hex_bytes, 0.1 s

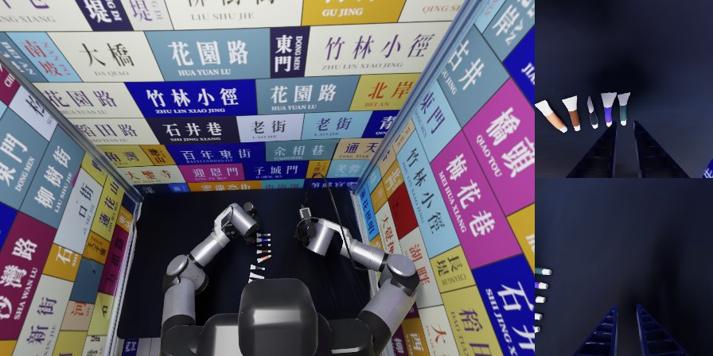R 149 1210 409, -15 89 44, 97 5 22, 22. L -76 1228 412, 8 98 15, -5 -15 99, 20. Camera 1314, -1 87 49, 100 1 0

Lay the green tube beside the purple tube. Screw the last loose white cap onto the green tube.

800800800800800800C9290A7C17887AE8057FFCD7
